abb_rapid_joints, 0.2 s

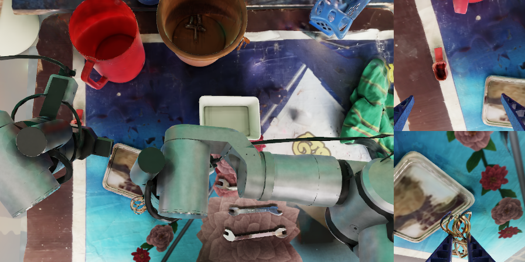R joints -65 -28 64 -101 -73 80 56, 246 50 67, -16 20 -97, -90 -42 6, 18. L joints -51 57 -44 -114 59 87 45, 390 181 111, 26 -6 -96, -27 -96 -1, 103. Camera 302 -20 848, 10 -4 -99, -8 -100 4
T_ROB_R: MoveAbsJ [-65.2,-27.9,63.9,-101.0,-72.7,80.3,56.0], vmax, fine, tool0;
T_ROB_R: g_MoveTo 17.6;
T_ROB_L: MoveAbsJ [-51.0,57.3,-44.3,-114.0,59.0,87.4,44.7], vmax, fine, tool0;
T_ROB_L: g_MoveTo 103.1;

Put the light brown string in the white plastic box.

T_ROB_R: MoveAbsJ [-63.8,-35.8,59.0,-99.5,-77.7,80.5,53.6], vmax, fine, tool0;
T_ROB_R: g_MoveTo 0.0;
T_ROB_L: g_MoveTo 103.4;
